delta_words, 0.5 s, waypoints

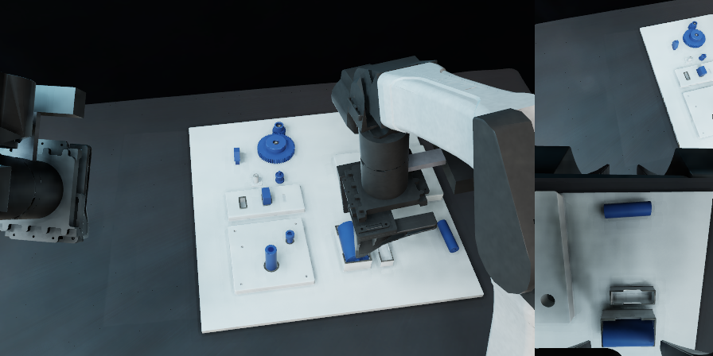R 108 653 464, 14 99 1, 13 0 -99, 74. L -232 530 378, 7 79 61, 99 0 -11, 30. Camera 708, -1 76 65, 100 2 0

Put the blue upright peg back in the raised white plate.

R right 2 up 16 near 1 tipaway 0 close 1 L right 0 tipaway 0 close 1
